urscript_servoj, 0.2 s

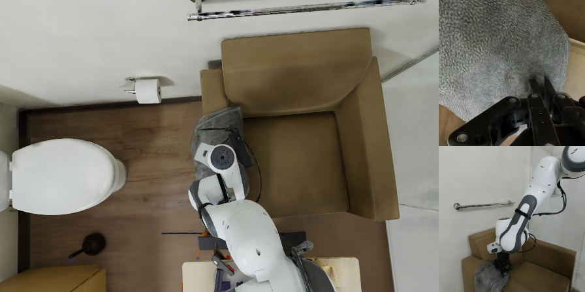R joints 12 31 4 -128 1 160 -94, 521 145 -35, 1 0 -100, -94 -34 -1, 10. Camera 464 159 1105, 11 -1 -99, -5 -100 1
servoj([0.2154, 0.5382, 0.0659, -2.2269, 0.0162, 2.7850, -1.6441])
rq_move(227)

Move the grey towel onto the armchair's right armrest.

servoj([0.2131, 0.5118, 0.0679, -2.2323, 0.0178, 2.7518, -1.6449])
rq_move(255)
